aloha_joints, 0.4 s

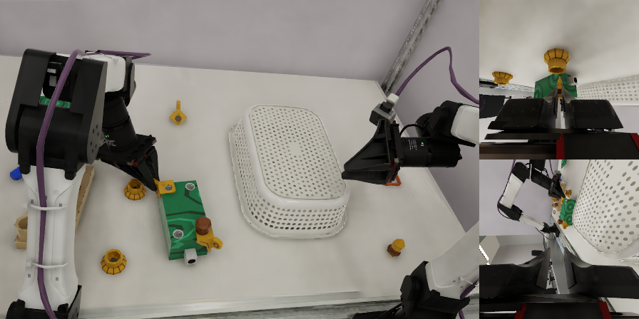R joints -16 88 57 -66 -76 -21, 240 -201 188, 23 94 -26, 18 -30 -94, 31. L joints -11 119 88 -68 19 -64, 313 154 53, -22 -30 -93, 81 -59 0, 8. Camera -249 190 731, 66 -24 -71, -15 -97 19
[-0.199, 2.073, 1.532, -1.190, 0.335, -1.109, 0.09, -0.275, 1.529, 1.003, -1.154, -1.318, -0.370, 0.34]

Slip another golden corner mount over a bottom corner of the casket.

[-0.209, 2.097, 1.553, -1.211, 0.345, -1.089, 0.44, -0.275, 1.529, 1.003, -1.154, -1.318, -0.370, 0.34]
